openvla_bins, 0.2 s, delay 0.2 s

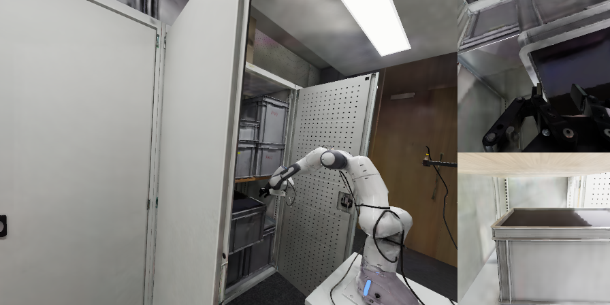R 288 373 1394, -39 76 52, -90 -21 -37, 48. Camera 854, 9 -99 -8

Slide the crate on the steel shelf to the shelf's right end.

129 129 130 129 124 125 141
